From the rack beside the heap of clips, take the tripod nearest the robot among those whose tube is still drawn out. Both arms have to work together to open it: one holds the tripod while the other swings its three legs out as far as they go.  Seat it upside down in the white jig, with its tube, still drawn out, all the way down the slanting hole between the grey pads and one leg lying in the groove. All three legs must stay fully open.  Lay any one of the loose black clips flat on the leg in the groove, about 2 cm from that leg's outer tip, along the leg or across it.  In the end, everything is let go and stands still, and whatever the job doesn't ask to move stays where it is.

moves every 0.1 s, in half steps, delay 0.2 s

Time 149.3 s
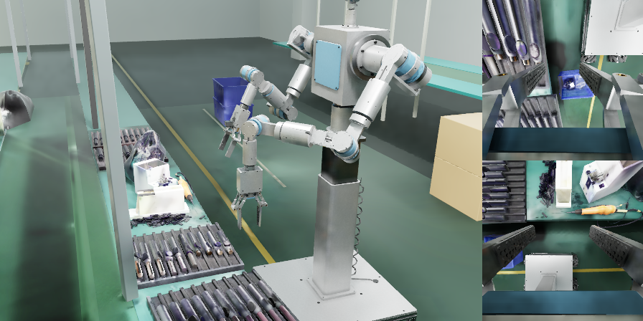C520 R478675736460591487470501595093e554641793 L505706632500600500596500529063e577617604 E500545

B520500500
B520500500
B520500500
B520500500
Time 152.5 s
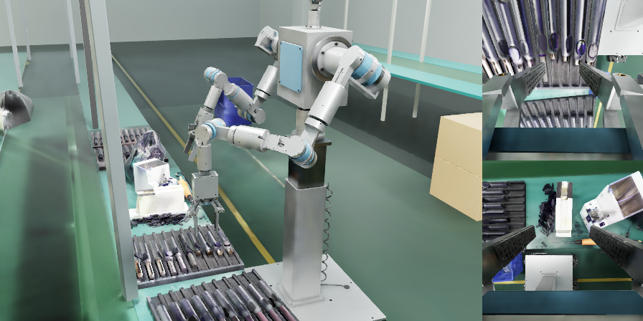C520 R441675724460591487470501595093e517641781 L468706621500600500596500529063e540617592 E500545

B520500500
B520500500
B519500500
B519500500
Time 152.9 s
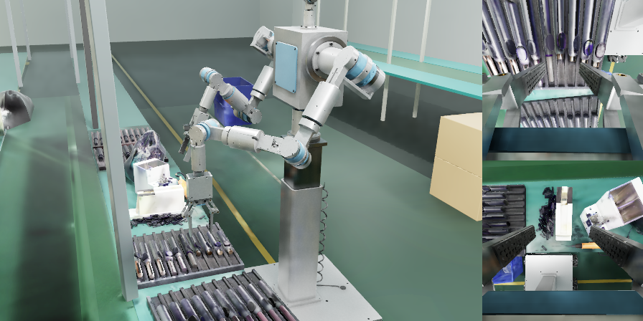C520 R435675722460591487470501595093e512641779 L462706619500600500596500529063e534617591 E500545

B519500500
B519500500
B519500500
B514500500
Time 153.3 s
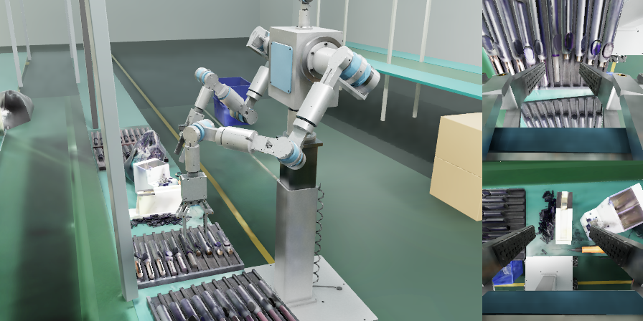C520 R431675721460591487470501595093e507641778 L458706617500600500596500529063e530617589 E500545

B509500500
hold
hold
hold
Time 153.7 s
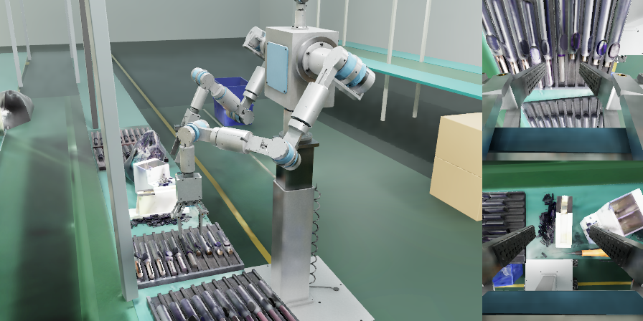C520 R428675720460591487470501595093e504641777 L455706617500600500596500529063e527617588 E500545

hold
L500520500500500500460
L499540497498500499460
L500556500498498499471
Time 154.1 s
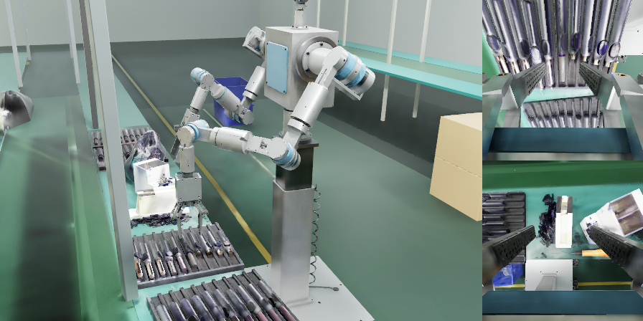C520 R428675720460591487470501595093e504641777 L455707616500600500596500530052e527618589 E500545

L497562501499498502491
L500552500
L502538501
L500518500
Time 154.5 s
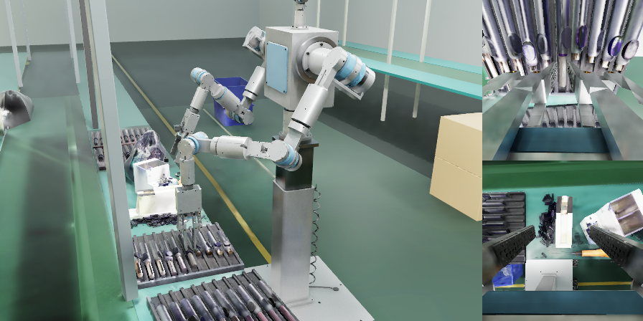C520 R428675720460591487470501595093e504641777 L455720616499600499595501531021e528621592 E500545

L500506500e501506511
Le501506509
hold
hold
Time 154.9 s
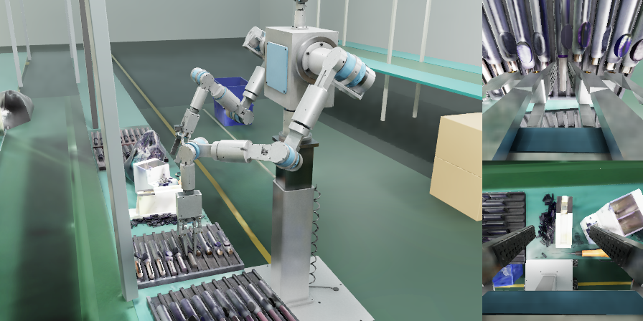C520 R428675720460591487470501595093e504641777 L455721616499600499595501531021e529622593 E500545

hold
L501508503
L501516504501498498500
L501520503
L499520502
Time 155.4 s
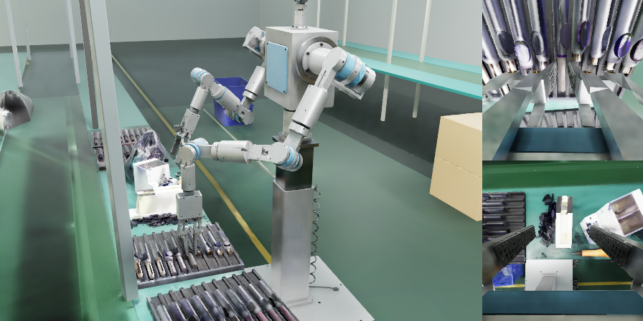C520 R428675720460591487470501595093e504641777 L456723616500600499595500531021e529622594 E500545

L497516501
L500514500
L500506500500500500478
L500502500500500500478
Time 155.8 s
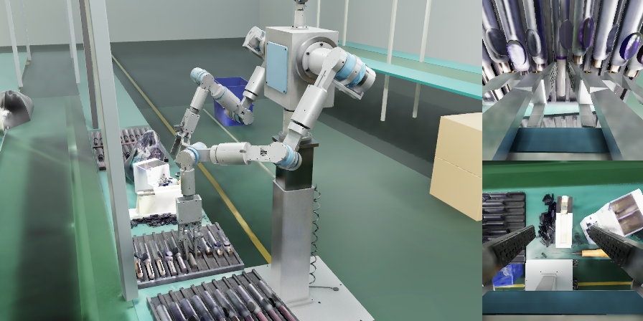C520 R428675720460591487470501595093e504641777 L455726616500600499595500531021e528623595 E500545

L500500500499500502485
L499502497499498502485
L503500499500500500485
hold
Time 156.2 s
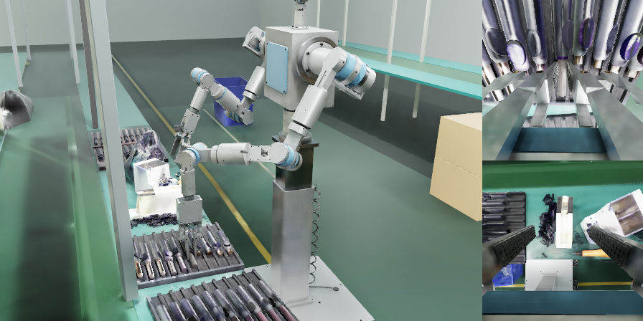C520 R428675720460591487469501595093e504641777 L455726616500600500595501532015e529623595 E500545

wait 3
L500486500
L500470500
R507494498492492498460 L499446502
R512486495483486495460e489508534 L498428506
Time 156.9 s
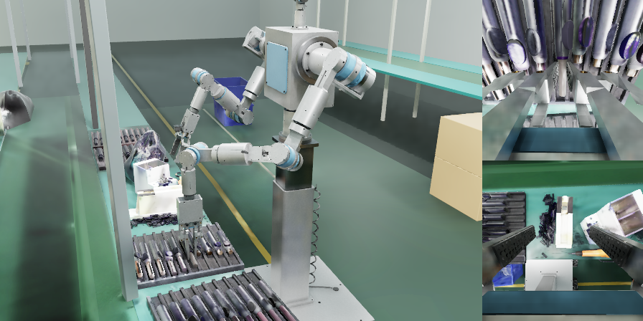C520 R428675720460591487469501595093e504642778 L456724616500600499595500531015e529623594 E500545

R520474490470474488460e490512551 L492434531515500505490
R528466486461464485460 L486446556530500510490
R531462487454464485460 L483456585544500514490
R531460487452462485468 L481460607553500517490
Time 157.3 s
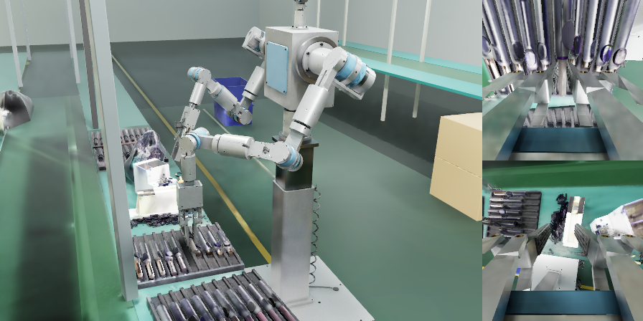C520 R433669716475587457450526582022e502643786 L454710625495599515595500531015e533623590 E500545

R531460487453462483488 L480462615557500518490
R532460485455462484500 L480464615557500518490e545542516
R526464483457464484500 L482464616557500518490e541542530
R523470482459466485500 L481462618557500518490
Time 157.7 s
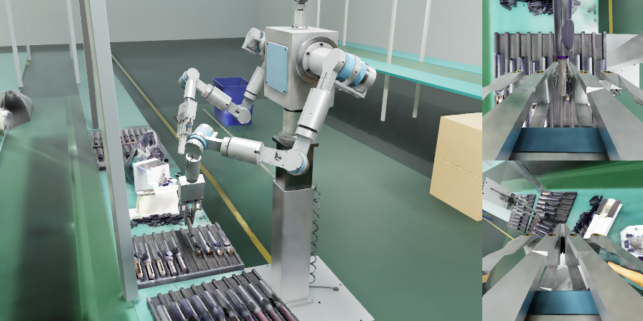C520 R440661713501568427435556551000e501644792 L450701649483583553595500530015e541629591 E500545

R519478474474478490500 L481464607553500517490
R516484469487490494500 L484466598548500513490
R513494458494496498500 L487474567535498509490
R509502452 L490484543522498505490
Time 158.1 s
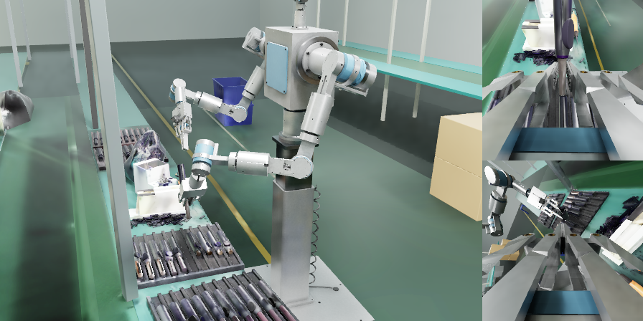C520 R444657708516554418433567532000e498643791 L446694670476556579596501529015e545635597 E500545

R506502456 L496494520510500501490
R505502464 L500496506
R502502480
R500500494
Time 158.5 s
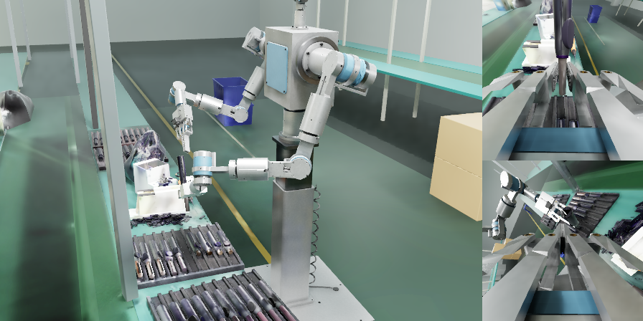C520 R445657700516554417433567531000e499642788 L445693674475551582596500530015e545636600 E500545

R500500500
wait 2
R486494491
R474490481
R466488475
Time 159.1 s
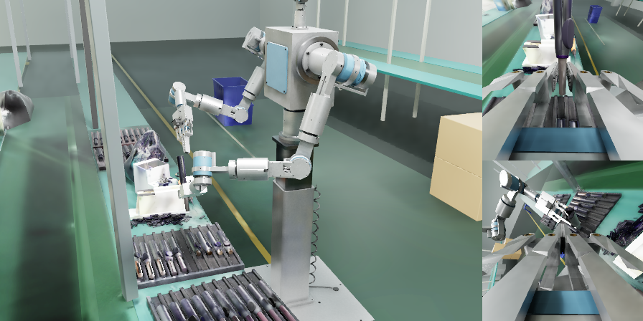C520 R444657698516554417433567531000e497641786 L445693674475551582596500530015e545636600 E500545

R462488473
R478496478
R493504483
R501504492
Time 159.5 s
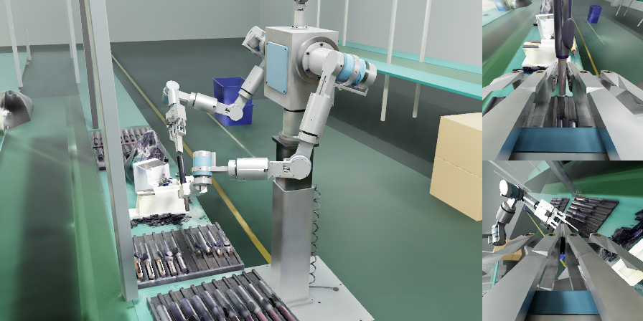C520 R437655694515554417433567531000e493639784 L445693674475551582596500530015e545636600 E500545

hold
hold
hold
R501502496
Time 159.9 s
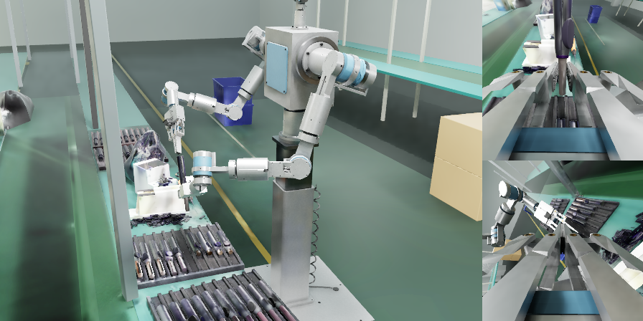C520 R438656693516554417433567531000e492638783 L445693674475551582596500530015e545636600 E500545

R499504496
R500504494
R502504494
R502504494
R501504496
R501504496
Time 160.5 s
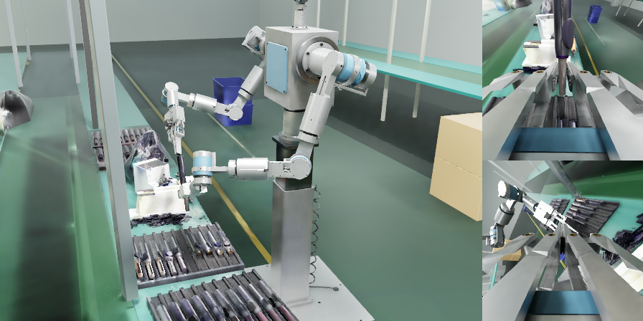C520 R438656691516554417433567531000e493638783 L445693674475551582596500530015e545636600 E500545

R501504496
R502504494
R502504494
R500504494
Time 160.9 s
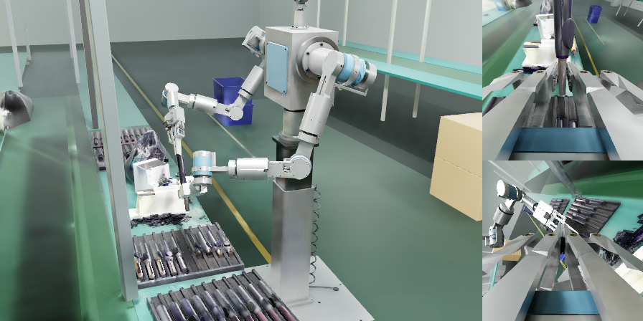C520 R438657690516554417433567531000e493638782 L446693674475551582596500530015e545636600 E500545

R500500500
R500500500
hold
hold
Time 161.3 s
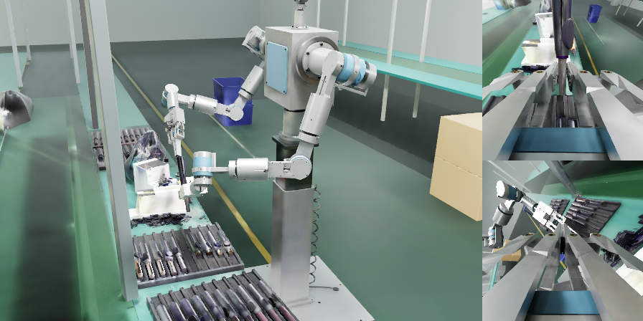C520 R438658690516553417433567531000e494639783 L446694674475551582596499529015e545636600 E500545

R499506510
R498510518
R498516527
R497522530
R498544533
R499560537
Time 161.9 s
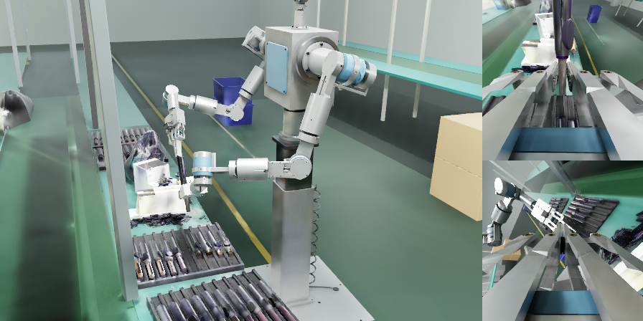C520 R438661694516554417432567531000e495640785 L446694674475551582596499529015e545636600 E500545

R499576542
R499582544
R500586532
R502586520
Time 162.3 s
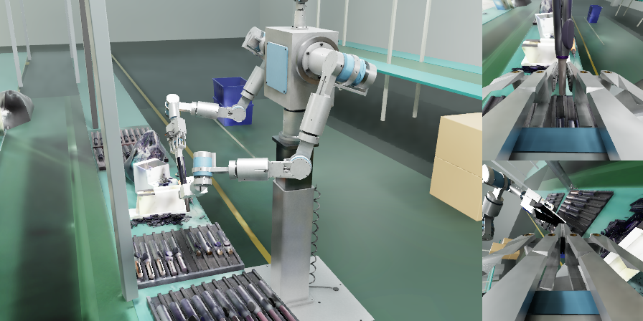C520 R438676703516554417432567530000e498642791 L446694674475551582596499529015e545636600 E500545

R504564508
R503544503
R500528500
R501520498
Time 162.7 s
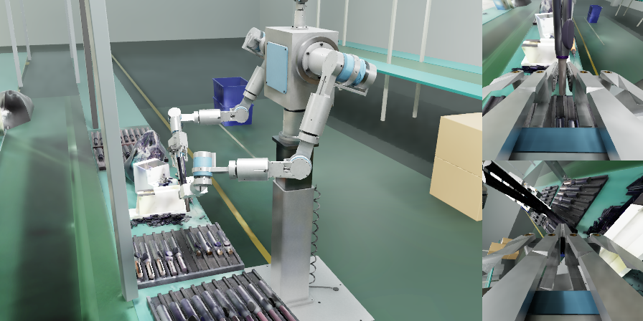C520 R438690705516554417433567531000e500644794 L446694674475551582596499529015e545636600 E500545

R501508498
hold
hold
hold
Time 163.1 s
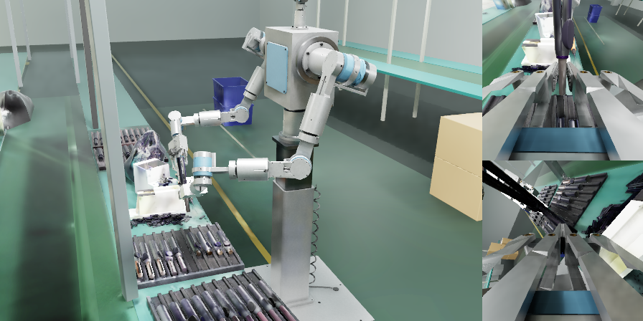C520 R438691705516554417433568531000e500644793 L446694674475551582596499529015e545636600 E500545

R500476494
R500452487
R501416477
R501390469
R503406463
R504432461
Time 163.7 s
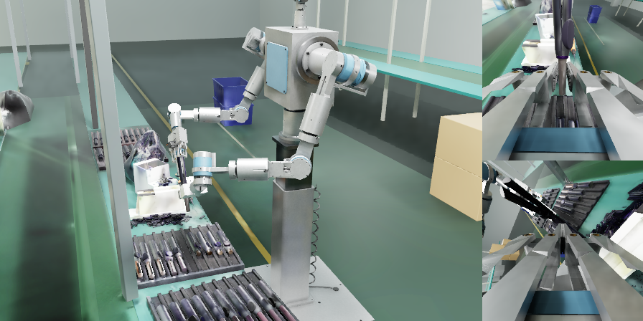C520 R438674700515554417433568531000e499642790 L446694674475551583596499529015e545636600 E500545

R504452455
R503464451
R482476450
R463484451
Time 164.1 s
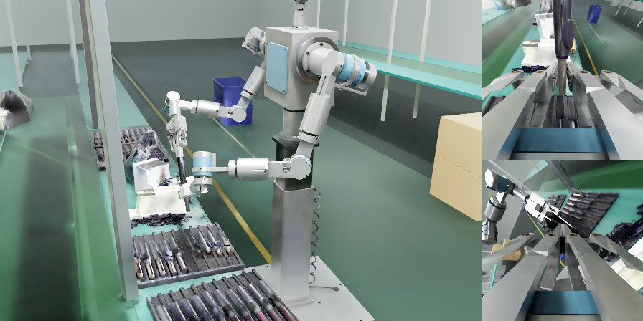C520 R439666692516554417433568531000e495640784 L446694674475551582596499529015e545636600 E500545

R445496441
R434506431
R438522424
R446536420
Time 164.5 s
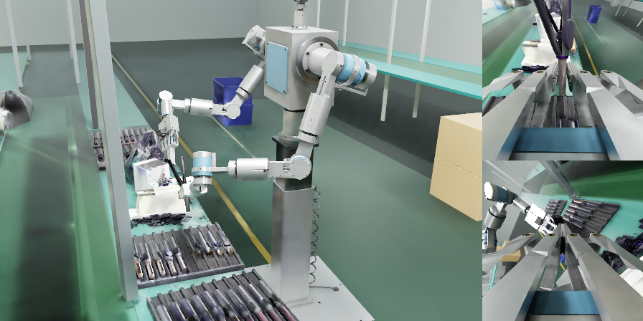C520 R427666678516554417433568531000e486632777 L446694674475551582596499529015e545636600 E500545

R465536437
R480532456
R492524472
R495514484
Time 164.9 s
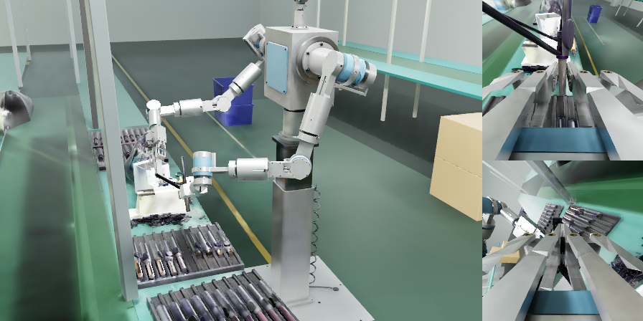C520 R421674666516554417433568531000e478625773 L446694674475551582596499530015e545636600 E500545

R498506493
hold
hold
hold
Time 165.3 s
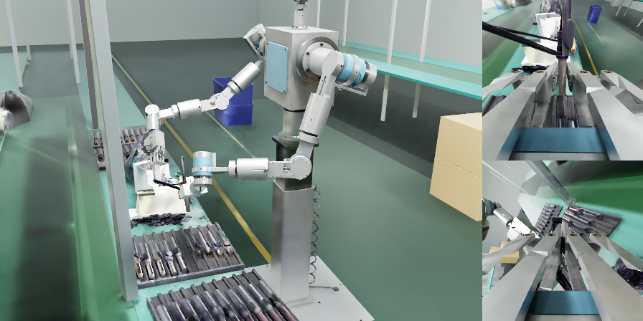C520 R420675665516554417433567531000e478624772 L446694674475551582595499530015e545636600 E500545

R508488515
R514480534
R530466564
R541454589
R544464585
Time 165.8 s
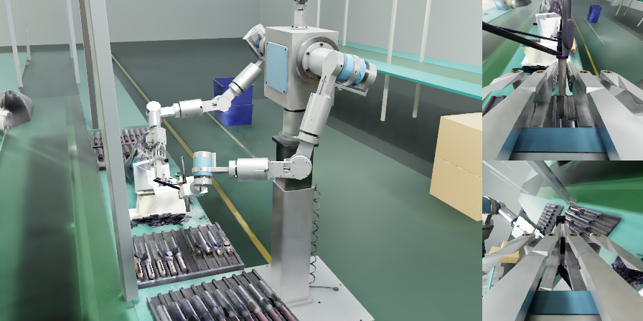C520 R423670671516554417433567531000e481628774 L446694674475551582596499530015e545636600 E500545

R541476574
R544494558
R549508545
R550508520
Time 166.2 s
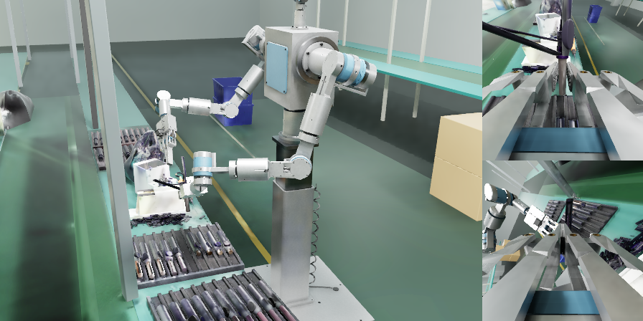C520 R432664687515554417432567531000e490636780 L446694674475551582596499529015e545636600 E500545

R549504499
R553496485
R561490480
R572494470e556518501
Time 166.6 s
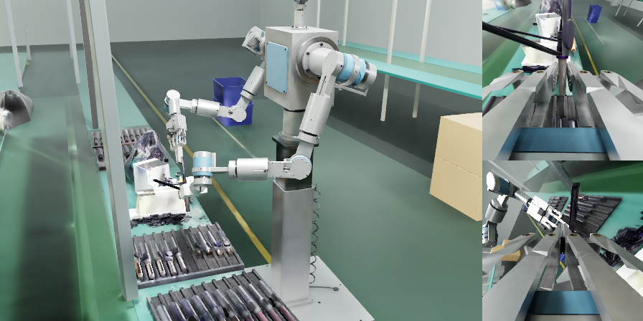C520 R444664688515554417433567531000e501641782 L446694674475551582596499529015e545636600 E500545

R584504461e566520504
R581520456
R576530453
R556530463
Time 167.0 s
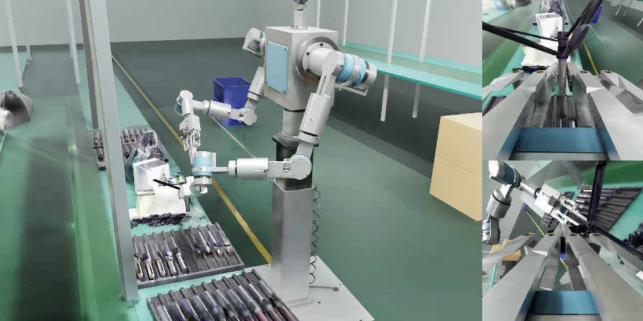C520 R458665681516554417433567531000e511644782 L446694674475551582596499529015e545636600 E500545

R536526474e527508515
R518520483e509508519
R512514489
R506506495
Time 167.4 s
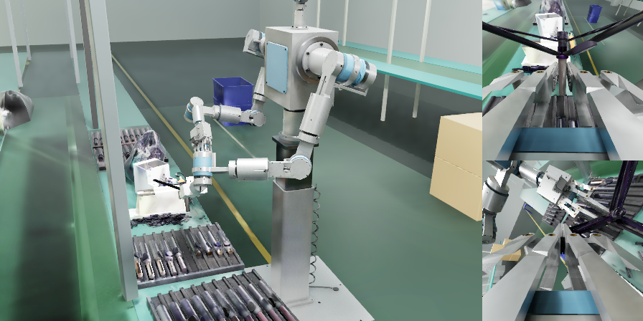C520 R467670674516554417433567531000e519645782 L446694674475551582596499529015e545636600 E500545

hold
hold
hold
R493500502502492507528
